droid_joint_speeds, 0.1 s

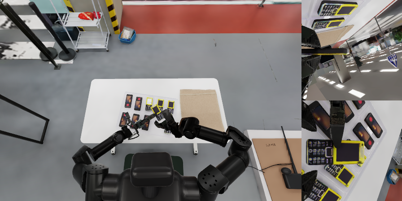R joints -63 -54 86 -123 -91 29 -42, 437 -55 116, 55 38 -74, 57 -82 1, 78. L joints -22 42 -60 -92 104 0 -24, 462 -16 123, 56 -83 0, -31 -21 93, 13. Camera 66 -10 1243, 42 3 -91, 3 -100 -2

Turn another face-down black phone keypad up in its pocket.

[-0.04, 0.06, -0.02, 0.08, -0.16, 0.03, -0.06, 0.18, 0.01, 0.01, 0.01, -0.01, 0.00, -0.01, -0.02, 1.00]
